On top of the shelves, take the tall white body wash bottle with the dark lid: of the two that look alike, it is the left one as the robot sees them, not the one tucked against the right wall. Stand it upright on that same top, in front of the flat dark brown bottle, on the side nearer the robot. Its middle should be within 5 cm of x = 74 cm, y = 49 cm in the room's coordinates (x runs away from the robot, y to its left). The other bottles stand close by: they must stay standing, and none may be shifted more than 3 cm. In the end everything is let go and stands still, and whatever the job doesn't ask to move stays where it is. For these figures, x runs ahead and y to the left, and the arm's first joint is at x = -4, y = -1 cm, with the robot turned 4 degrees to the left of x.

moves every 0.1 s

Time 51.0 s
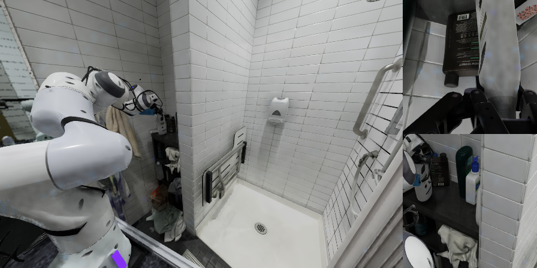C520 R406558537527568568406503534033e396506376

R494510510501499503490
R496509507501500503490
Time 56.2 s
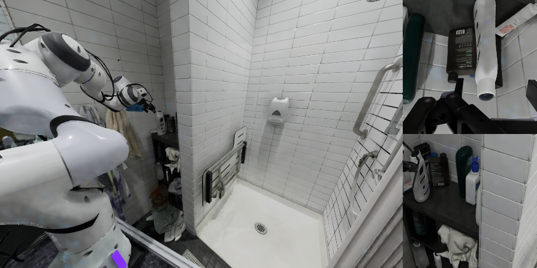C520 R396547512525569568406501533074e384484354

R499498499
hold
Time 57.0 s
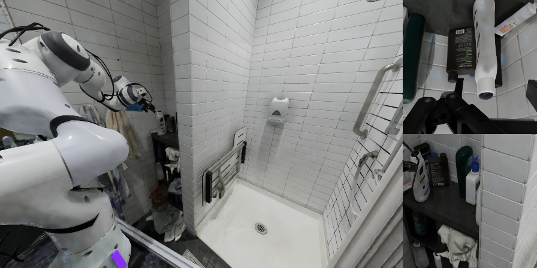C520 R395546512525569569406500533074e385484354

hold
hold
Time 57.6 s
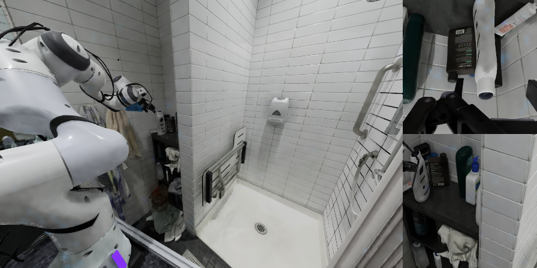C520 R395546512525569569406500533074e385484354

done
